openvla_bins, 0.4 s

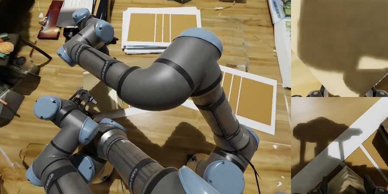R -198 -158 821, 21 57 79, 84 30 -44, 60. L -298 80 728, -1 16 99, 82 57 -9, 60. Camera 753, -3 -35 -94

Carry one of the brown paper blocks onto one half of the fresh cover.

127 117 97 128 128 128 57 127 117 97 128 128 128 59
